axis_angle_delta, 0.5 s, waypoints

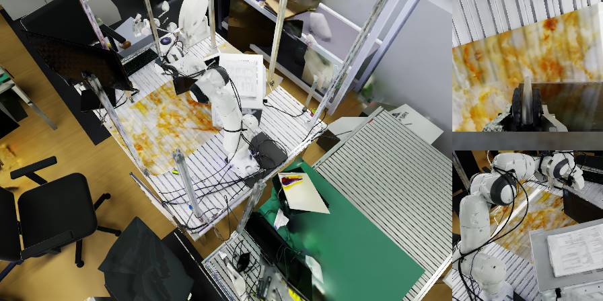R 713 -11 217, 14 -3 -99, -22 -97 0, 13. Camera -579 590 1745, 35 -29 -89, -64 -77 0

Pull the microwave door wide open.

position: 6.2 -2.7 0.2; rotation: 0.00 0.00 -1.00 11.1; gripper: 0.0
